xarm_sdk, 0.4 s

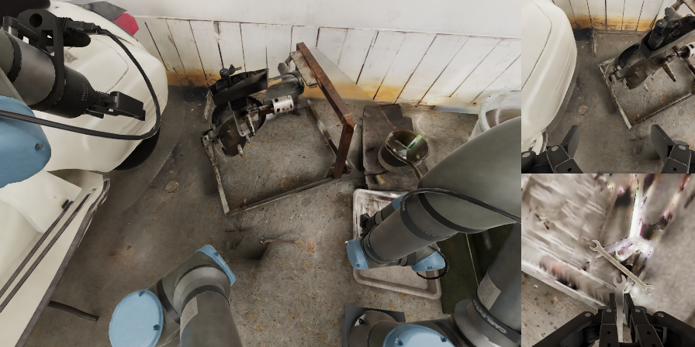R 323 -332 56, -3 3 -100, -90 -43 1, 14. L 372 340 617, 49 2 -87, 0 -100 -2, 88. Camera 73 0 939, 49 10 -87, 11 -99 -5
right.set_servo_cartesian([322.7, -332.3, 56.1, 179.3, 2.4, -64.7])
right.set_gripper_position(134)
left.set_servo_cartesian([372.3, 340.0, 616.7, -178.8, -29.4, -0.4])
left.set_gripper_position(850)

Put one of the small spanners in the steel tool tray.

right.set_servo_cartesian([252.9, -425.3, 58.6, 180.1, 2.1, -74.4])
right.set_gripper_position(3)
